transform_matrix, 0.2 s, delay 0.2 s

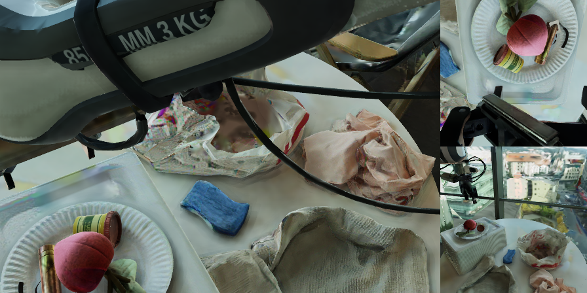R 643 325 358, 10 1 -100, 24 97 4, 87. Camera 216 475 846, 48 -47 -74, -70 -72 0
matrix: -0.965 0.244 0.099 0.643 0.246 0.969 0.012 0.325 -0.093 0.035 -0.995 0.358; gripper: 0.087

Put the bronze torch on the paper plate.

matrix: -0.966 0.246 0.082 0.649 0.247 0.969 -0.001 0.331 -0.079 0.019 -0.997 0.351; gripper: 0.088
